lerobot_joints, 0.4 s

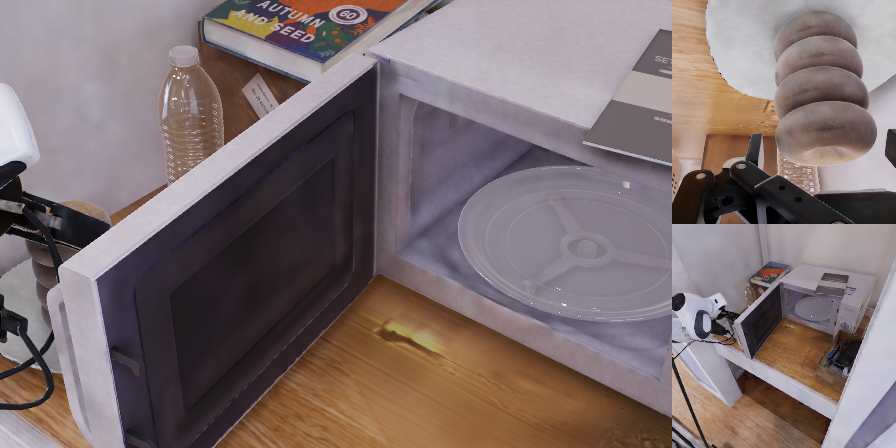R joints 64 38 -30 -132 17 205 17, 588 309 105, 69 13 -71, -20 98 -1, 88. Camera 117 -334 641, 66 48 -57, 59 -81 0
{"j1.pos": 63.9, "j2.pos": 37.6, "j3.pos": -29.6, "j4.pos": -132.0, "j5.pos": 16.9, "j6.pos": 205.3, "j7.pos": 17.2, "grip.pos": 100}

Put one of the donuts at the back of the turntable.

{"j1.pos": 60.3, "j2.pos": 40.8, "j3.pos": -27.3, "j4.pos": -128.2, "j5.pos": 15.3, "j6.pos": 206.8, "j7.pos": 18.8, "grip.pos": 99}
